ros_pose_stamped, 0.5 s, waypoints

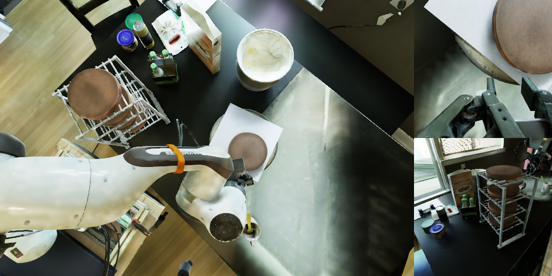R 418 -470 201, 28 1 -96, 70 -69 20, 38. Camera 430 -375 968, 7 9 -99, 54 -84 -4
pose: {position: {x: 0.4178, y: -0.4702, z: 0.2010}, orientation: {x: 0.910, y: 0.391, z: 0.132, w: 0.051}}
gripper: {position: 0.0377}

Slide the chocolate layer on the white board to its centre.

pose: {position: {x: 0.4530, y: -0.5665, z: 0.1785}, orientation: {x: 0.895, y: 0.440, z: 0.070, w: -0.028}}
gripper: {position: 0.0460}
